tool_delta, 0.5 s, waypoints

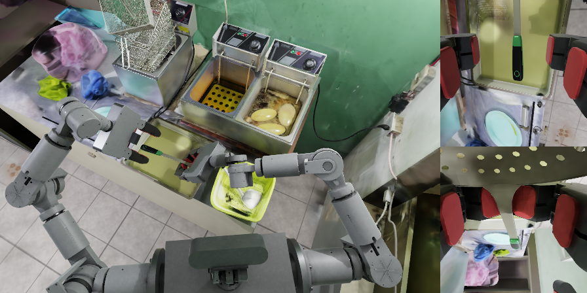R -204 1118 491, -56 78 28, -49 -3 -87, 2. L -326 970 520, 20 95 24, -43 30 -85, 106. Camera 1239, -1 88 47, 100 2 0

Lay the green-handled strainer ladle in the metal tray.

R482517561502494501498 L501500500500500500499
